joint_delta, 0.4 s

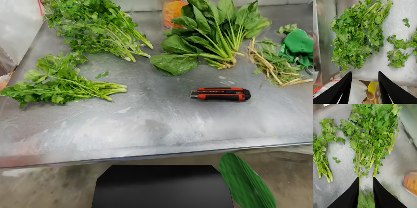R joints -103 12 91 -81 -102 -2 64, 608 94 197, 20 46 -87, 92 -40 0, 22. L joints 123 -56 -113 68 71 -75 -37, 601 346 227, 32 -35 -88, -94 -4 -33, 44. Torso joints 220. Base. Camera 220 24 318, 50 1 -86, 1 -100 0

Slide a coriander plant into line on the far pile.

R500500500500500500500501 L522487481531523512480502
